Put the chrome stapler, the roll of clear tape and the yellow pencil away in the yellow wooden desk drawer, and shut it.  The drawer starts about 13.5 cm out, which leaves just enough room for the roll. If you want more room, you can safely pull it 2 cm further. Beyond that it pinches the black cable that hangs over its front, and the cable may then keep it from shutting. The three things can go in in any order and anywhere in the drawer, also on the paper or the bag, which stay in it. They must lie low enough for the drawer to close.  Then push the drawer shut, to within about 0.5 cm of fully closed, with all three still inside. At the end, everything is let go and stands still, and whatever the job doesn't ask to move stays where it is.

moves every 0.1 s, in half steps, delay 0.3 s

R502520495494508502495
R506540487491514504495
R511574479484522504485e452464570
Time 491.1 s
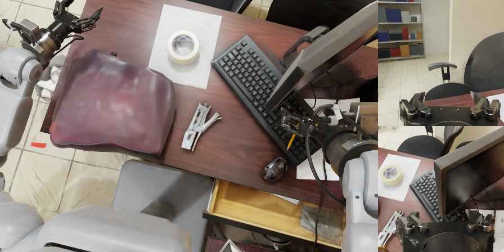C581 R568667288496583555600501506088e547572166 L428706382547530583587500451088e358709240

R518596476480528504488e451462594
R529616469475528503479
R532620472479526506485
R537622473481526505477
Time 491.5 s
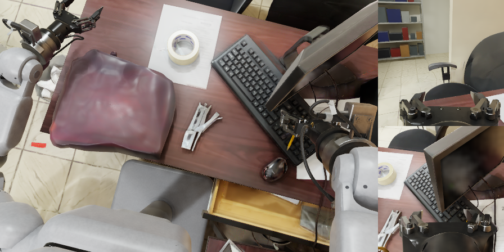C581 R570677286501587549600503493077e543569174 L428706382547530583587500451088e358709240

R537622475480524504484
R539618478482522503478
R542614481484520502486
R535594486488516503484
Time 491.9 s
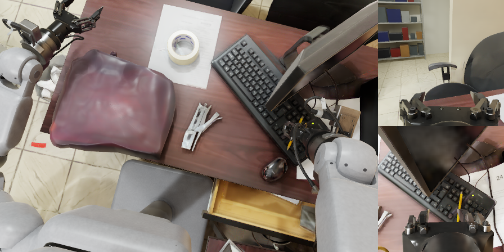C581 R577701281506593536596504473052e546568195 L428706382547530583587500451088e358709240

R529576491490512502490
R519548495494508500491e549532520
R512530497496506501500e544526498
R503512503
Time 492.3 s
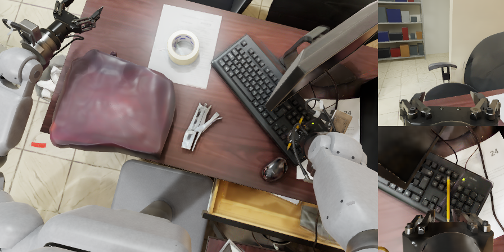C581 R584722278509597525592502460030e556574212 L428706382547530583587500451088e358709240

R503504501
hold
hold
hold
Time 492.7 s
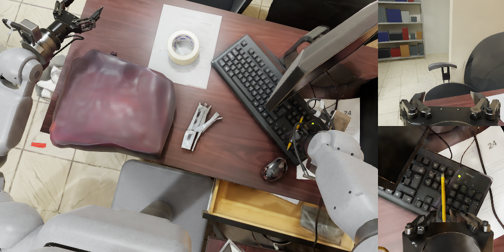C581 R587727277509597522590501457024e562579215 L428706382547530583587500451088e358709240

R500506500
R500510500
R502512499
R503508501e528514483
R503508501e532516479
R498508505
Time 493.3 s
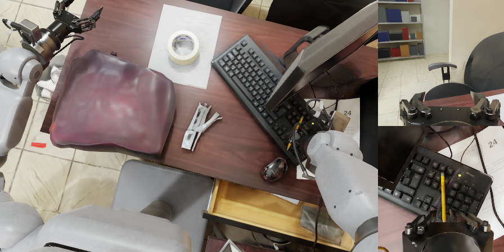C581 R587729277509597522590502456024e563579215 L428706382547530583587500451088e358709240

R499510503
R500508500
R503508501499498498500e525514486
R503510501e531518481
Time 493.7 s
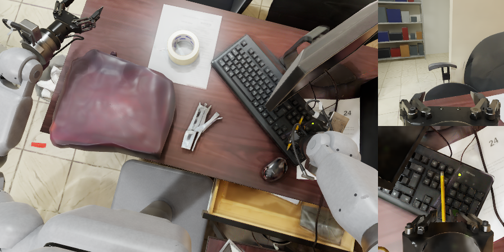C581 R587731277509597522590502456024e568582213 L428706382547530583587500451088e358709240

R498510505
R500506504
R501508504
R501510504e522516489
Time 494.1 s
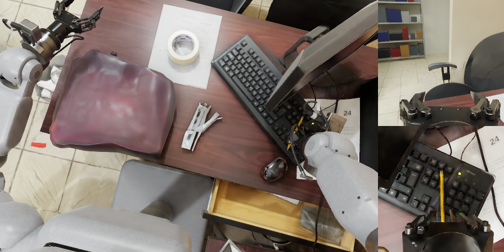C581 R587733277509597521590501457024e572584211 L428706382547530583587500451088e358709240

R501508502e526518483
R500508504
R500508506
R501508504
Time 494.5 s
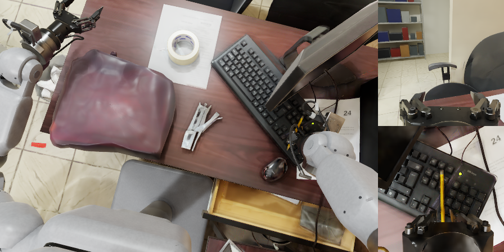C581 R588735277510597521590500457024e574587211 L428706382547530583587500451088e358709240

R501508504e520516490
R501510504e523520487
R500510504
R501508504
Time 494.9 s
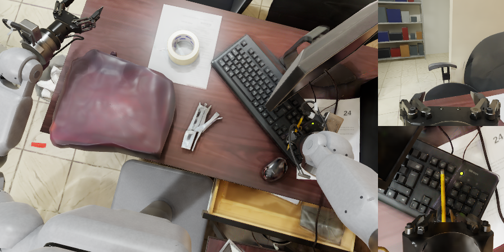C581 R588736278510597521590501457024e576589211 L428706382547530583587500451088e358709240

R500500500
R500500500
hold
hold
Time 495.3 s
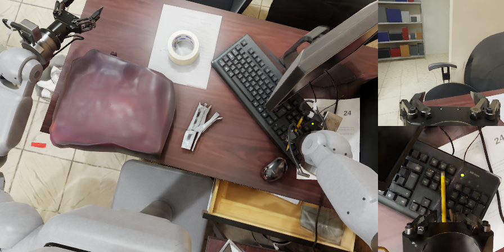C581 R588737278510597522590501457023e579591209 L428706382547530583587500451088e358709240

R500500500500500500476
R500500500500500500476
R500500500500500500486
R500500500500500500494
R500500500500500500494
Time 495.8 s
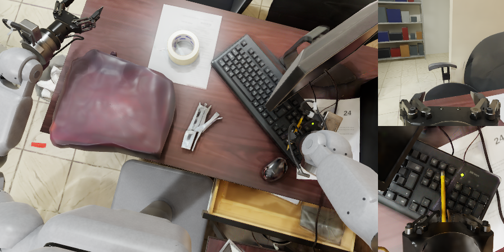C581 R588737278510597522590500457010e579591209 L428706382547530583587500451088e358709240

R500500500500500500494
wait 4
R500476500
R499454498
R496438484499480503494
R492436462498460505494
R493460445496450506494
